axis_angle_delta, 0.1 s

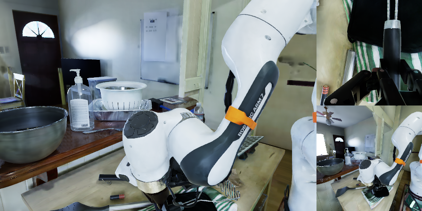R 319 244 65, 13 -37 -92, -86 41 -29, 28. Camera 7 617 518, 64 -72 -27, -74 -67 2

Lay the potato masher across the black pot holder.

position: -0.1 -0.2 -1.4; rotation: 0.16 -0.96 0.25 1.4; gripper: 0.0
